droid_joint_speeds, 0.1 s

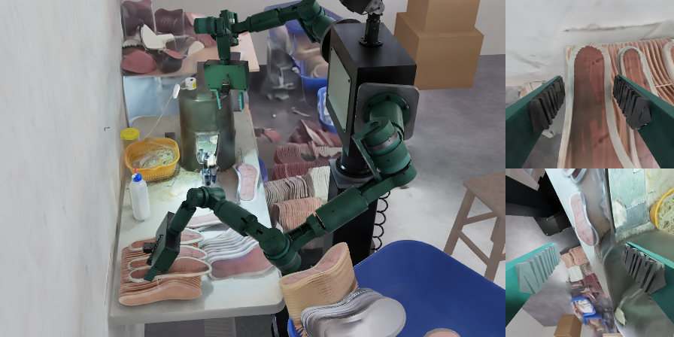R joints -34 48 53 -113 83 123 7, 333 -328 314, -9 4 -99, 91 -39 -10, 73. L joints 32 67 -20 -68 -38 67 -59, 620 283 120, 48 -5 -88, -6 -100 2, 55. Camera 461 1560 1330, -9 -82 -56, -99 11 0

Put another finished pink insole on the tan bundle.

[0.00, 0.00, 0.00, 0.00, 0.00, 0.00, 0.00, 0.09, 0.01, -0.05, -0.02, -0.03, -0.03, -0.02, 0.05, 0.48]
